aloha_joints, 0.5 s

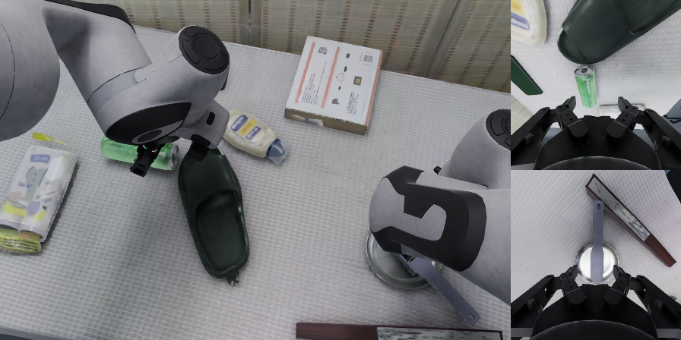R joints -7 6 5 -145 -1 151 84, 462 -260 97, 0 0 -100, -77 64 0, 72. L joints 5 12 -13 -133 40 135 6, 505 241 115, 3 42 -91, -100 3 -2, 85. Camera 106 -64 867, 47 13 -87, 26 -97 0
[0.084, 0.213, -0.231, -2.320, 0.703, 2.356, 0.112, 1.00, -0.120, 0.108, 0.094, -2.526, -0.024, 2.632, 1.474, 0.85]

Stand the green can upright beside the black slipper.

[0.064, 0.310, -0.236, -2.183, 0.678, 2.269, 0.096, 1.00, -0.120, 0.105, 0.095, -2.529, -0.023, 2.631, 1.473, 0.85]
